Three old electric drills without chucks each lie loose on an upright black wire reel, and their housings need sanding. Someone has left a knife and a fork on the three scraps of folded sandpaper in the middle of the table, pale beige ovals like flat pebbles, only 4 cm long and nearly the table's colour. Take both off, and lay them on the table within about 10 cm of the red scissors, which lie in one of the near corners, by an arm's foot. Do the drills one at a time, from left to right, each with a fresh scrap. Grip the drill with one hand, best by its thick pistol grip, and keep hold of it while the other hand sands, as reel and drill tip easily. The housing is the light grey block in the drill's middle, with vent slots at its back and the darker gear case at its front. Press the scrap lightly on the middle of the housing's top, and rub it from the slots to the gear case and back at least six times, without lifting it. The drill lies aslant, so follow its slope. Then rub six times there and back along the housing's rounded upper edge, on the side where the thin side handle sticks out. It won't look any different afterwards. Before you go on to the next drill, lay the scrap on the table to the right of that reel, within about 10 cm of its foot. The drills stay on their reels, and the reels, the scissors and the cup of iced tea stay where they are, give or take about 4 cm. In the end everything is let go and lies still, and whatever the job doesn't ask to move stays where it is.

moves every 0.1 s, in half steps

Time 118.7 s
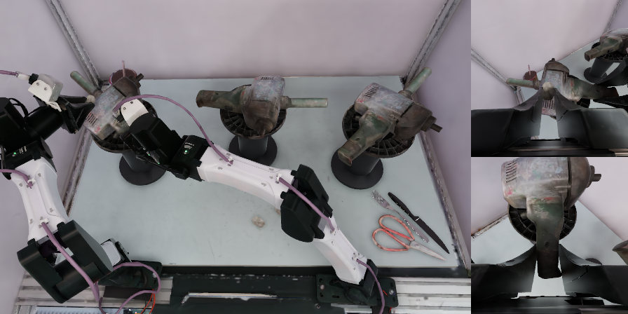C558 R434681380441542568571487569046 L404659393551509585584513448024

L493516525458482469490
L491514524458482469490
L491508524460482471490
L491510524462482470490
L493514522462482470490
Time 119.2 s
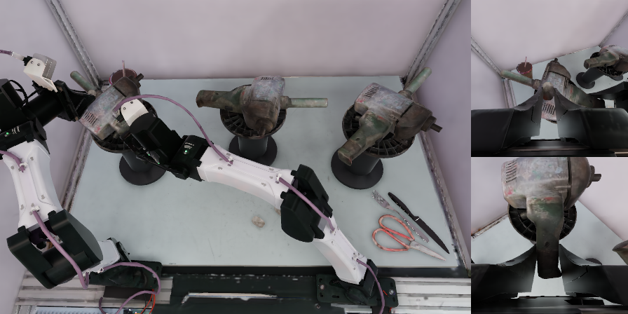C558 R434681380441542568571487569046 L403658397545520587589488456024

L494518523462482470490
L493516525461482472490
L493516525463482473490
L493518525463482473490
L495518516473486479490
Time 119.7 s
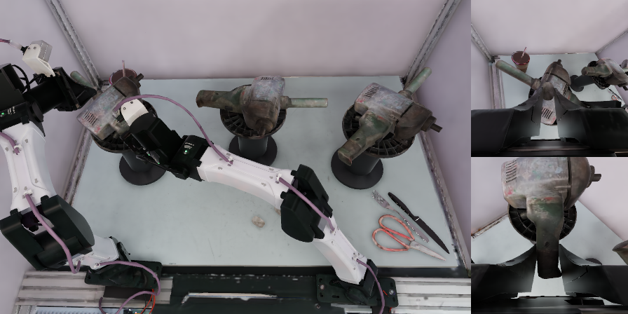C558 R434681380441542568571487569046 L403659402541532586589466470024

L496516515475488480490
L496514515478488483490
L496508518480490484490
L496514515486494489490
L497520510491496493490
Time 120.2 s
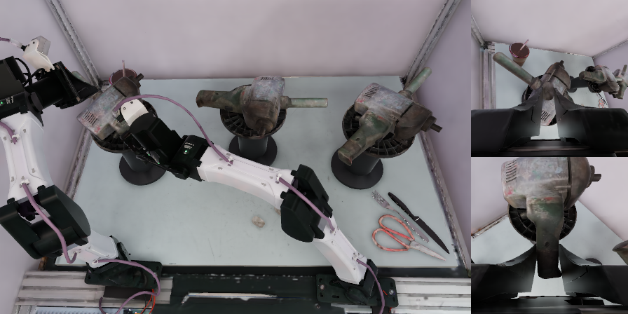C558 R434681380441542568571487569046 L403661404539539584587454481024

L497520508495498496490
L498514506
L498514506
L499514507
L499514507
L499514507
L498514506
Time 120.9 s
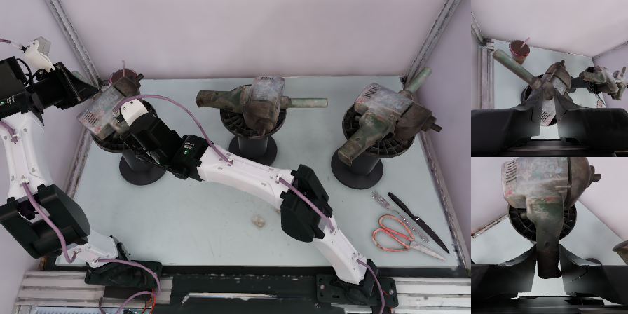C558 R434681380441542568571487569046 L403662404538540583586453483024

L498512506
L499506504
hold
L500496500
L500496500
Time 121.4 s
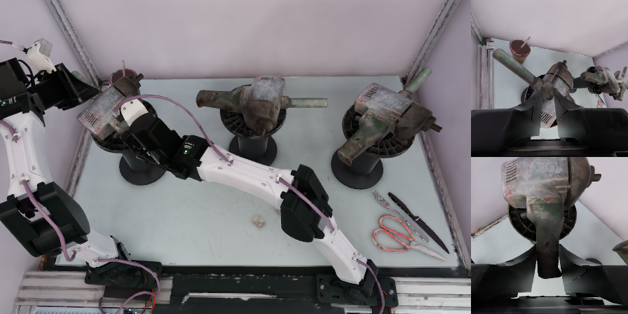C558 R434681380441542568571487569046 L402664405538540583586453483024

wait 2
L502506497
L505512494501502498490
L505520491
L507516488503504500490
L507510488
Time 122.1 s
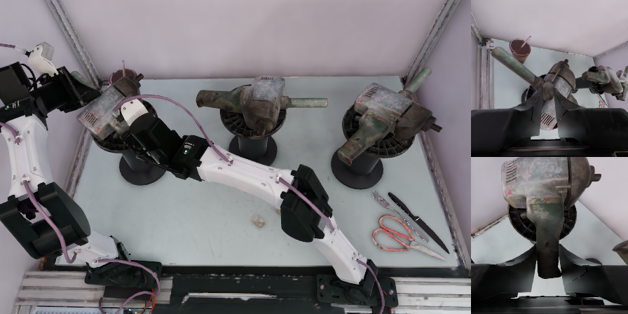C558 R434681380441542568571487569046 L402666405538539584587453482024

L504510482
L497512478494502498490
L494514472494500498490
L489516466491498498490
L484518462490496497490
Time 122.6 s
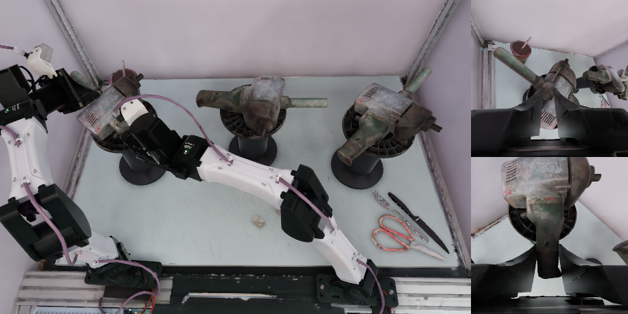C558 R434681380441542568571487569046 L401666404538538585587454481024

L484518459490496497490
L484516459490496497490
L487516459490496497490
L487514459490494497490
L489512459490496497490
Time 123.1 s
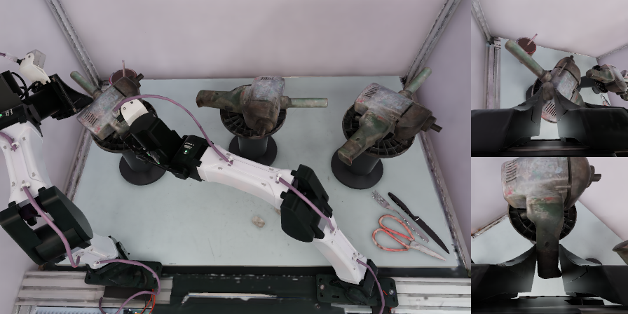C558 R434681380441542568571487569046 L397667400535539585588455485024

L489512459490496497490
L491512460490496497490
L502508471492500497490
L514504483494502495490
L521502493495504496490
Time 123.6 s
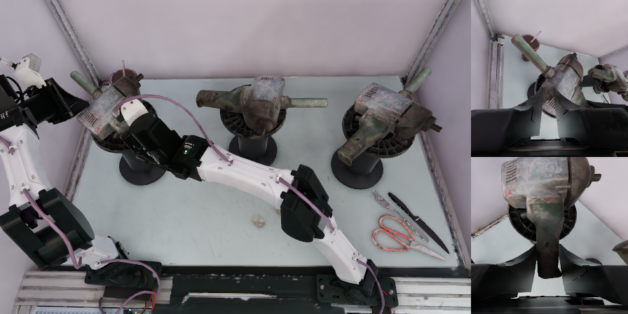C558 R434681380441542568571487569046 L395668398533541585588455487024

L525502497497506495490
L526500503497506495490
L531498509497508495490
L534498512498508493490
L533498513496508492490
L533500516496508492490
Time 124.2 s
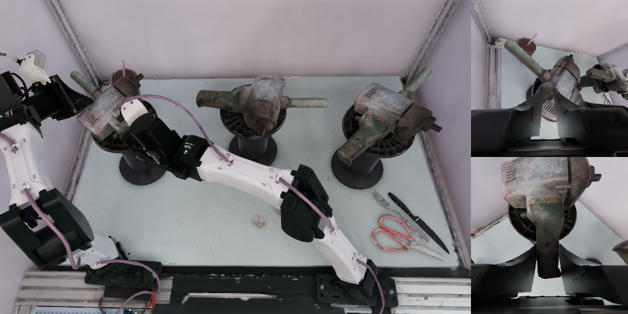C558 R434681380441542568571487569046 L398667400535539585589456484024

L530500516495508491490
L533500516495508491490
L532500515495506491490
L529500515493506492490
L530502516493506492490
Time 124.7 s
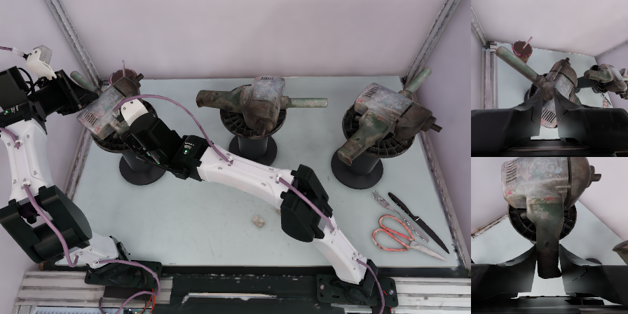C558 R434681380441542568571487569046 L401666404538537585588456480024

L530502516493506492490
L530502516493506492490
L530502516493506492490
L532502518493506492490
L532502518493506492490
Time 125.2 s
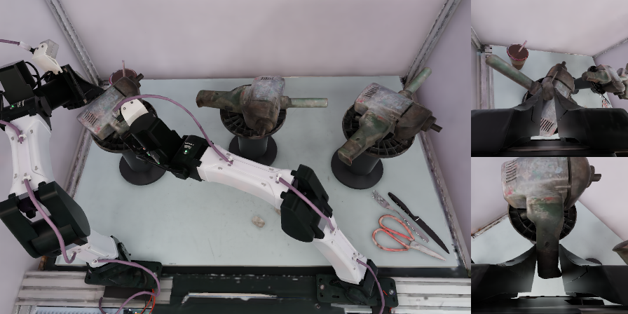C558 R434681380441542568571487569046 L405665407541536584587456477024

L532502518493506492490
L532504518493506492490
L532504518493506492490
L530504516493506492490
L530504516493506492490
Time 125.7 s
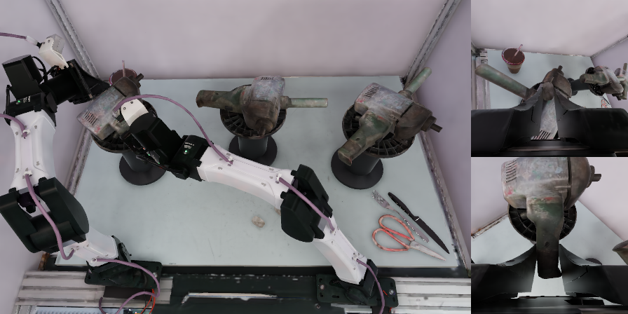C558 R434681380441542568571487569046 L408664410543534584586455474024

L519508505492504494490
L509510495489502494490
L500512484489500494490
L496514479488498496490
L491516473488496496490
L489518469487496494490
L486520463485496496490
L482520458485494496490
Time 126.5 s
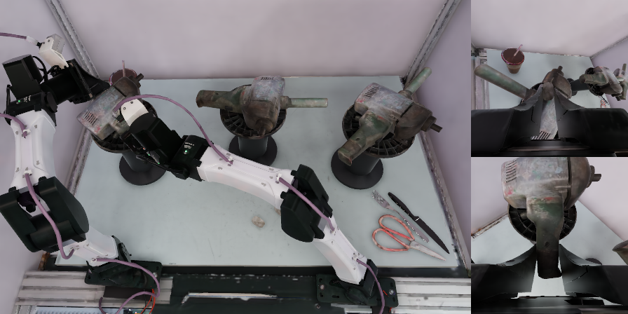C558 R434681380441542568571487569046 L407665410543534584585455475024

L482520458487494497490
L483520456487496497490
L483520456487496497490
L487520459487496497490
L487518459488496496490
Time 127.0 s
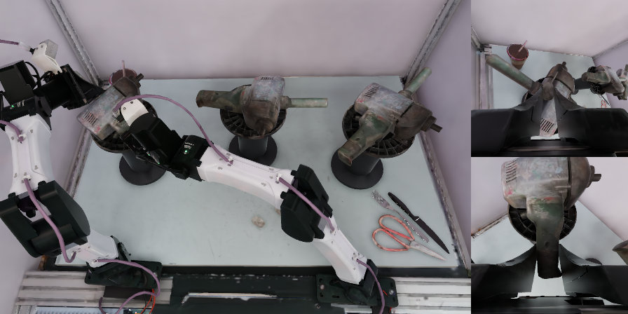C558 R434681380441542568571487569046 L404666407540536584586455478024

L487518459488496496490
L485518458488496496490
L485518458487496497490
L485516458487496497490
L487516459488494499490
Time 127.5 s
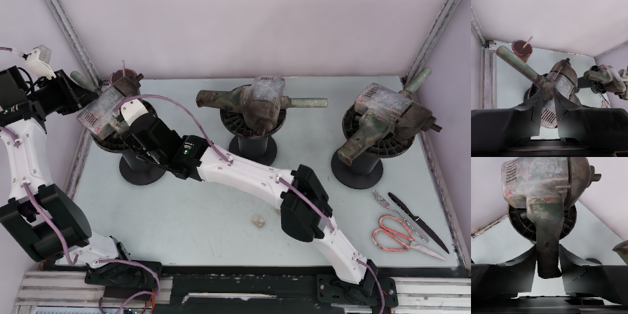C558 R434681380441542568571487569046 L400667403537538585587455482024

L485516458490494497490
L486514456490494497490
L485514458488494496490
L487514459488496496490
L488514460490496497490
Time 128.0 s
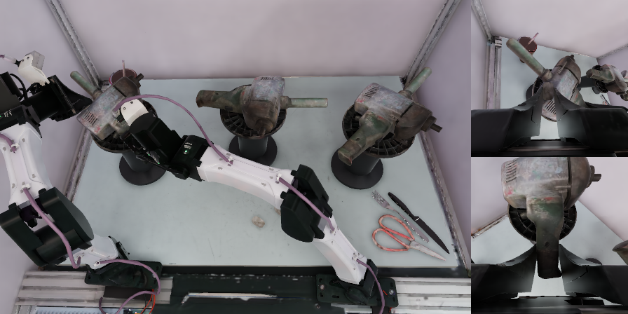C558 R434681380441542568571487569046 L397668399534540585588455486024

L490512461490496497490
L501508473492500497490
L511504483492502497490
L519502492495504496490
L524500499495506496490
L526500503497506495490
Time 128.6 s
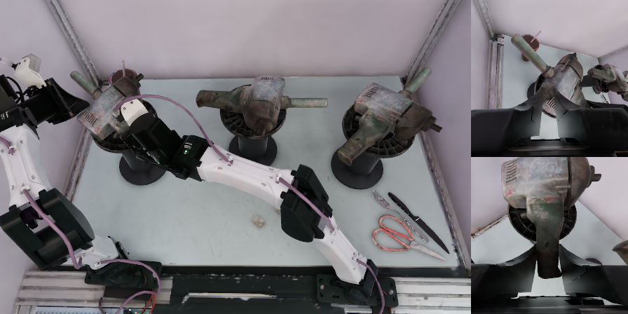C558 R434681380441542568571487569046 L395668398533540585588455487024

L531498509497508495490
L533498513497508495490
L533498513498508493490
L532500515496508492490
L530500516495508491490
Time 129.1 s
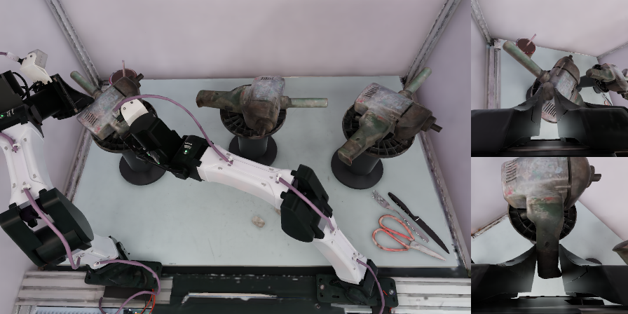C558 R434681380441542568571487569046 L399667401536538585588456483024

L532500518495508491490
L530500516495508491490
L532500515493506492490
L532500515493506492490
L530500516493506492490
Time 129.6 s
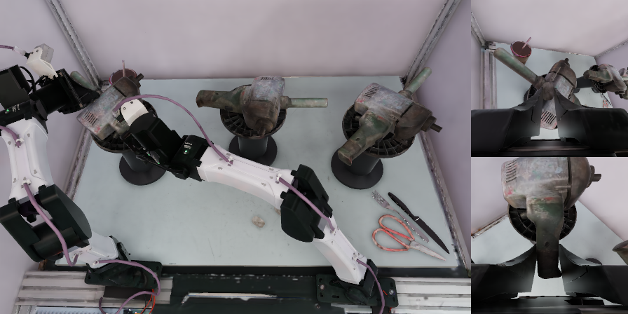C558 R434681380441542568571487569046 L402666404539537585587456479024

L530502516493506492490
L530502516493506492490
L532502518493506492490
L532502518493506492490
L532502518493506492490
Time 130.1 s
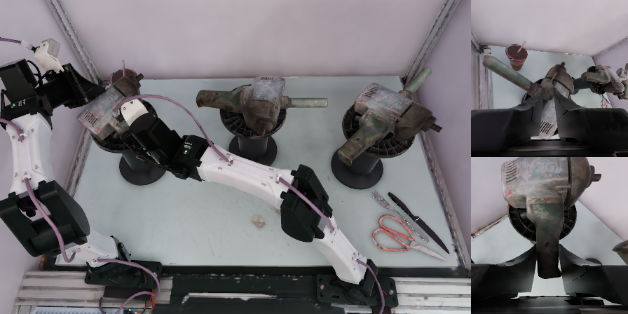C558 R434681380441542568571487569046 L405665408541536584586456476024

L530504516493506492490
L530504516493506492490
L532504518493506492490
L530504516493506492490
L519508505492504494490
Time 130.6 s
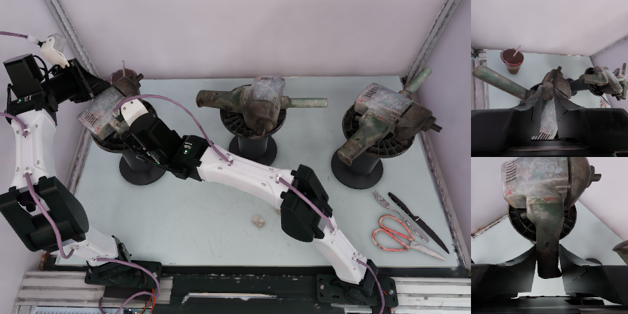C558 R434681380441542568571487569046 L408664411544534583585455473024

L508510493491500495490
L501512486489500494490
L496514479488498496490
L491516473488496496490
L489518469488496496490
L486518463488496496490
L482520458485494496490
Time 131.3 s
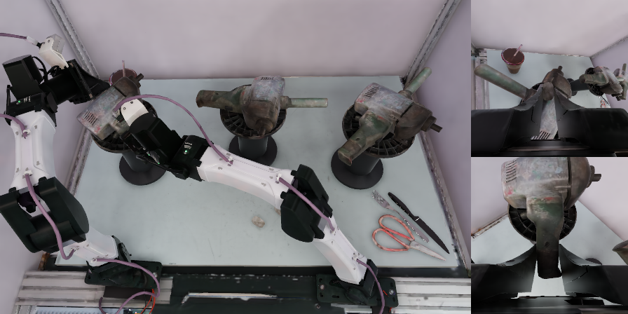C558 R434681380441542568571487569046 L407665410543534584585455475024

L482520458485494496490
L483520456487496497490
L483520456487496497490
L487520459487496497490
L487518459487496497490
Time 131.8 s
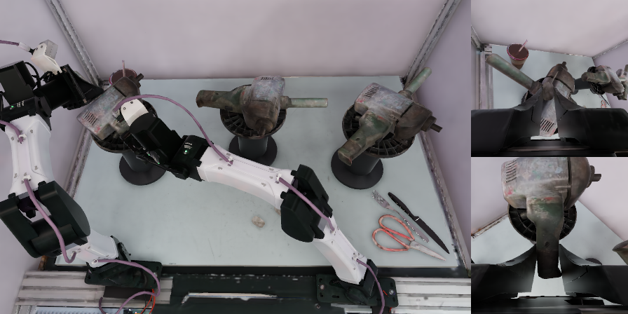C558 R434681380441542568571487569046 L404666407540536584586455478024

L487518459488496499490
L485518458488496496490
L485518458488496496490
L485516458488496496490
L487516459487496497490
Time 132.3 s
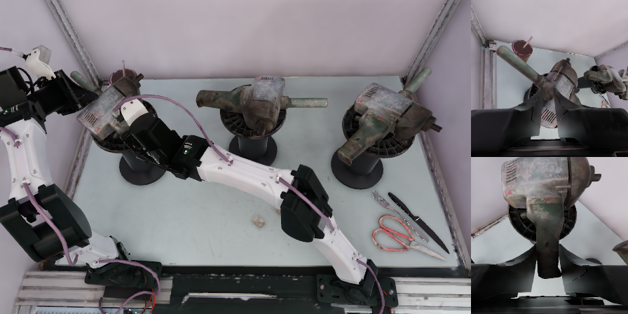C558 R434681380441542568571487569046 L400667403537538585587455482024

L487514459488496499490
L488514457490496497490
L488512457490494497490
L488512457490494497490
L489512459490496497490
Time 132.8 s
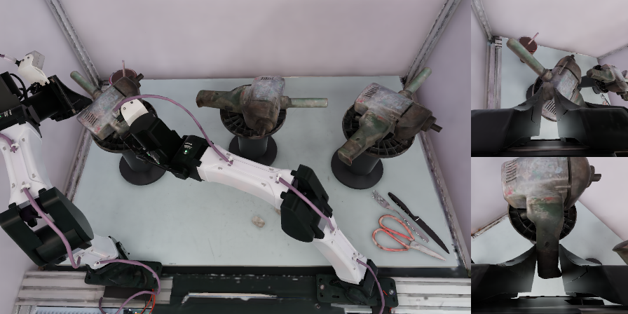C558 R434681380441542568571487569046 L397668399534540585588455486024

L490512461490496497490
L499508472492500497490
L511504483495502496490
L521502493497504495490
L525500497497506495490
L526498503497506495490
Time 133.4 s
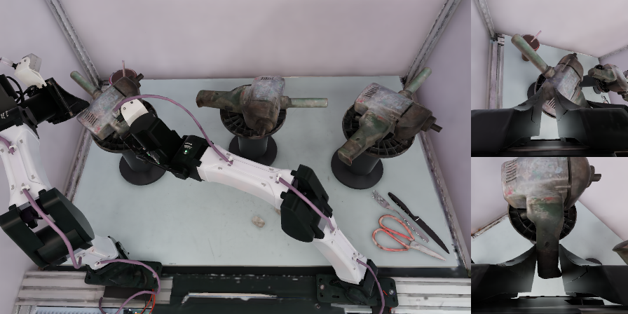C558 R434681380441542568571487569046 L395668398533541585588455487024

L531498506498508496490
L534496512498508493490
L533498513498508493490
L533498516496508492490
L530500516496508492490
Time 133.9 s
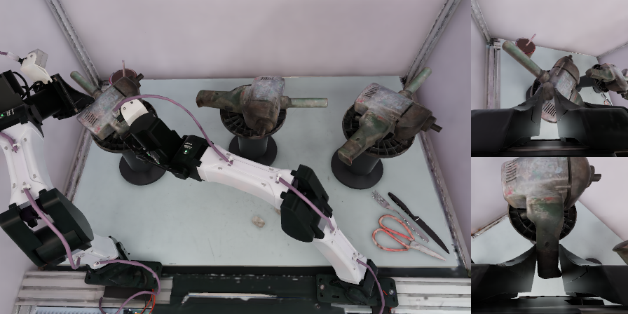C558 R434681380441542568571487569046 L399667401536539585588456483024

L530500516495508491490
L529500515495506491490
L529500515495506491490
L530500516493506492490
L532500518493506492490
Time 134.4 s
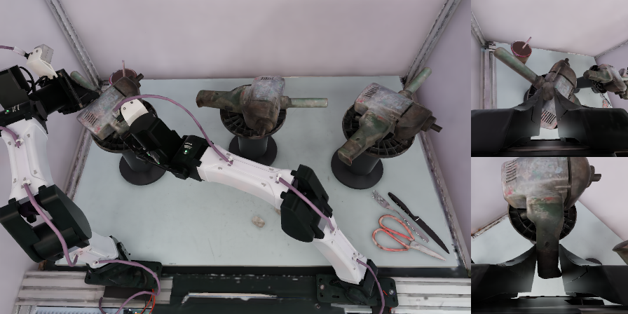C558 R434681380441542568571487569046 L401666404538537585587456480024

L532500518495508493490
L530502516495506493490
L530502516493506492490
L529502518493506492490
L531504519493506492490
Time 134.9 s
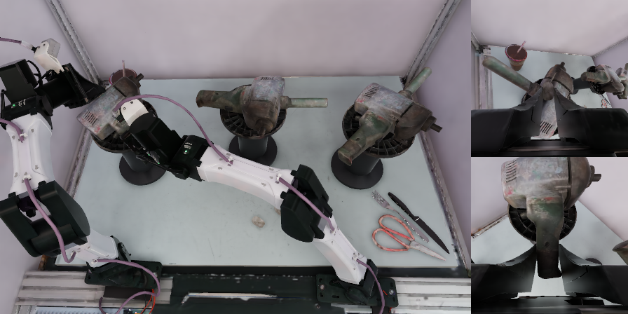C558 R434681380441542568571487569046 L406665408542535584586455476024

L529504518493506492490
L529504518495506493490
L529504518492506494490
L530504516492506494490
L519508505492502494490
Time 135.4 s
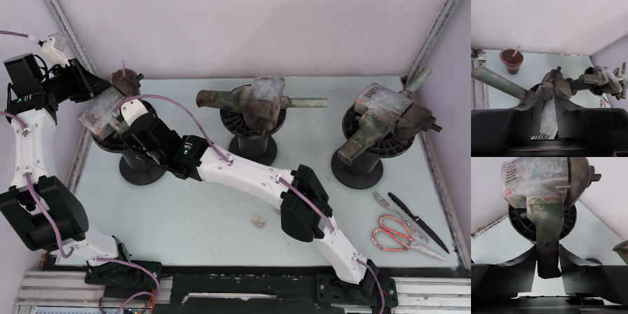C558 R434681380441542568571487569046 L409664411544534583585455473024

L506510492491500495490
L498514483489498494490
L492516478488496496490
L488518473488496496490
L488518467488494496490
L483520461488494496490
L479522458487492497490
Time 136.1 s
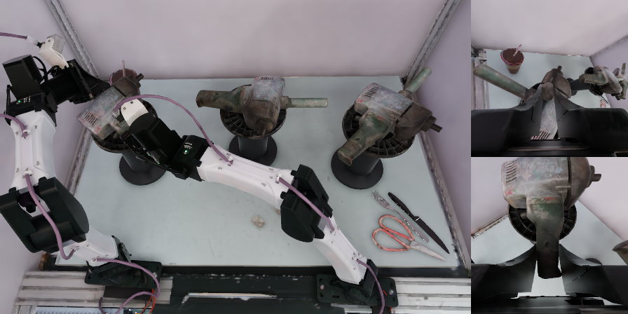C558 R434681380441542568571487569046 L408664410544534583585455474024

L479522458485494496490
L481520460487494497490
L481522460487494497490
L485520460487496497490
L487518459487496497490
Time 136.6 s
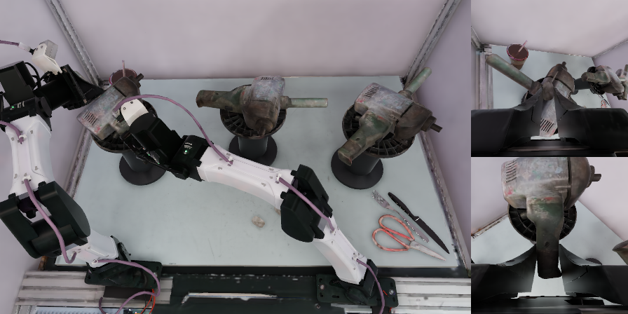C558 R434681380441542568571487569046 L404665407540535584586455478024

L487518459487496497490
L485518458487496497490
L483518456487494497490
L485516458488494496490
L485516458490496497490
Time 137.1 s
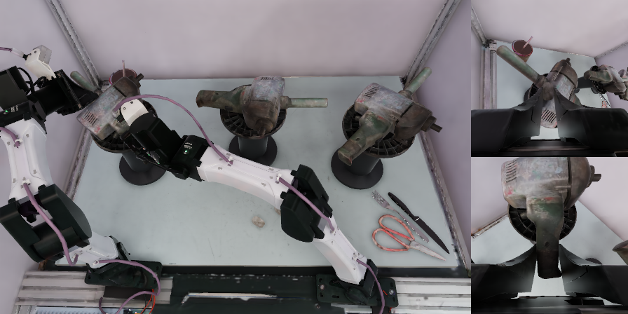C558 R434681380441542568571487569046 L400667403537538585587455482024

L487514459490496497490
L487514459490496497490
L488514460490496497490
L488512457490496497490
L488512457490496497490
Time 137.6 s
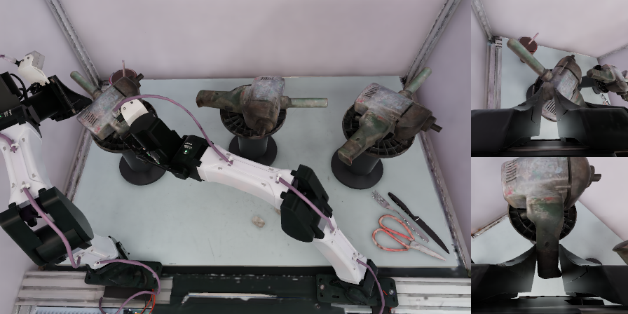C558 R434681380441542568571487569046 L397668400534540585588455486024

L491510460490496497490
L504506472492500497490
L515504484495504496490
L521502493497504495490
L525500497497506495490
L526498503497506495490
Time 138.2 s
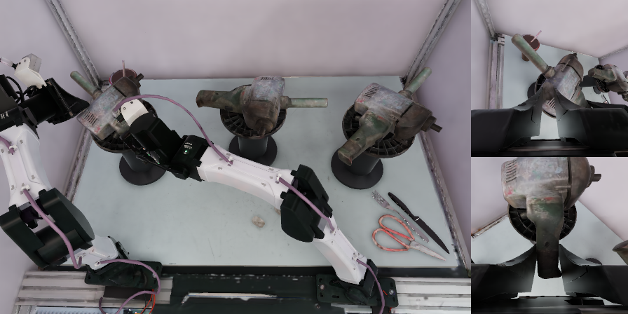C558 R434681380441542568571487569046 L395668398533541585588455488024

L532496508498508496490
L534496512498508493490
L534498514498508493490
L532498515496508492490
L530500516496508492490
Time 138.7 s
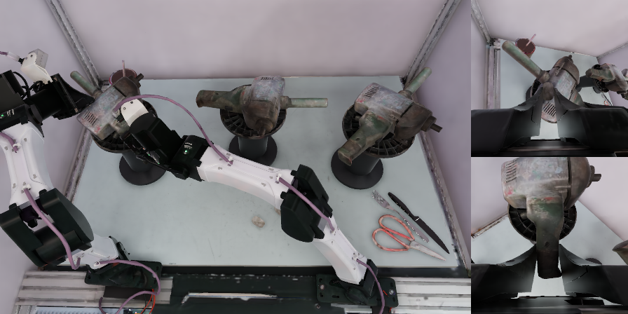C558 R434681380441542568571487569046 L399667401535539585588456483024

L530500516495508491490
L529500515495508491490
L529500515495506491490
L530500516493506492490
L532500518495508493490
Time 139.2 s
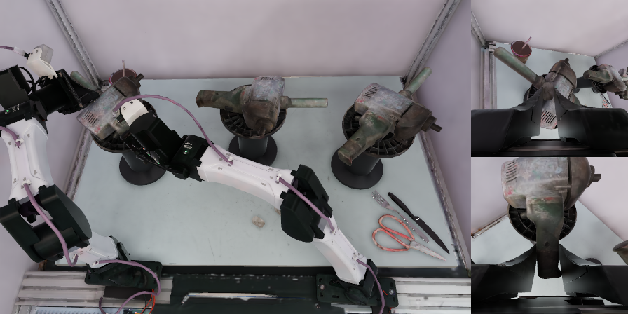C558 R434681380441542568571487569046 L401666404538537585587456480024

L532500518495508493490
L530502516495506493490
L529502515493506492490
L529502518493506492490
L531502519493506492490
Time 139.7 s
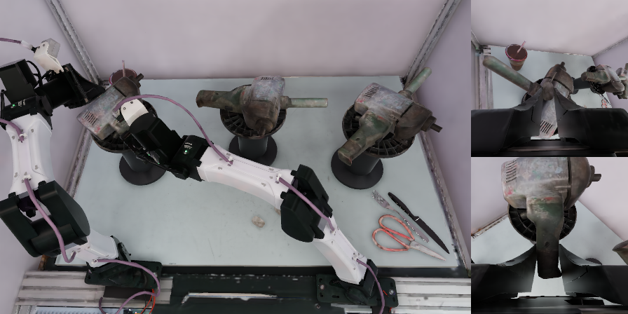C558 R434681380441542568571487569046 L405665408542535584586455476024

L531504519493506492490
L530504516495506493490
L529504518493506492490
L528504517492504494490
L519508505492502494490
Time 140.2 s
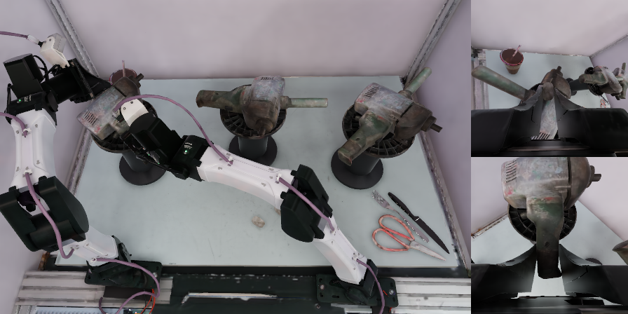C558 R434681380441542568571487569046 L409664411544534583585455473024

L508510493491500495490
L498514483490498497490
L493516479488496496490
L488516473488496496490
L488518467488496496490
L481520462487494497490
L479520458487494497490
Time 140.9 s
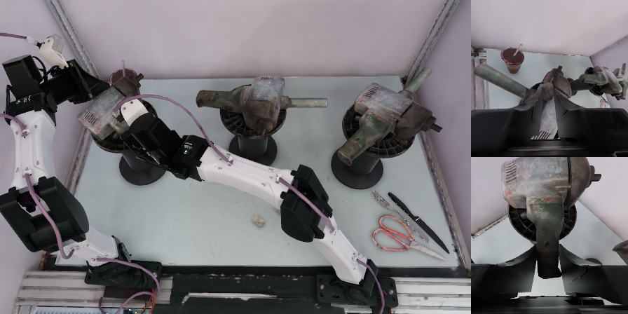C558 R434681380441542568571487569046 L407665410543534583585455474024

L482520458487494497490
L484520459487494497490
L485518458487496497490
L487518459487496497490
L485518458487496497490
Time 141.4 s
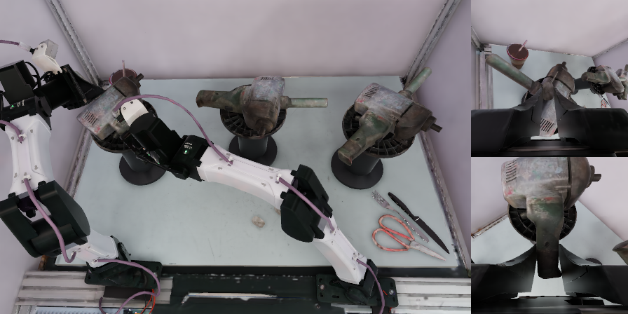C558 R434681380441542568571487569046 L404666407540536584586455478024

L487518459490496497490
L485516458490496497490
L485516458488496496490
L485516458488496496490
L487516459488496496490
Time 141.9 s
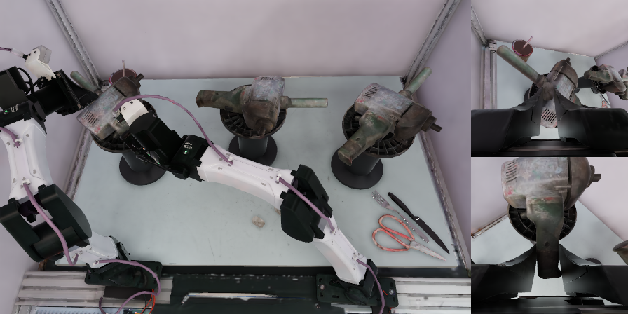C558 R434681380441542568571487569046 L400667403538538585587455481024

L488514457490496497490
L488512457490496497490
L489512459490496497490
L489512459490496497490
L489512459490496497490
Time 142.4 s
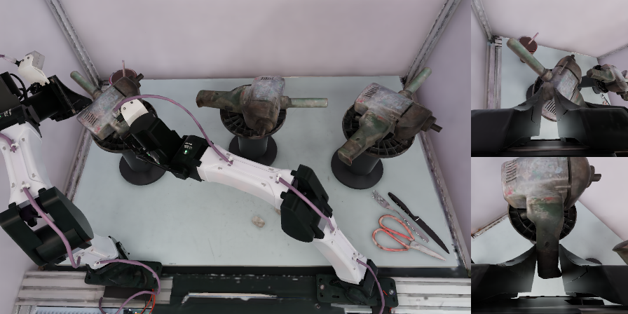C558 R434681380441542568571487569046 L396668399534540585588455486024

L491510460490496497490
L502508471492500497490
L512504484495502496490
L521502493497504495490
L527500498497506495490
L528498504497506495490
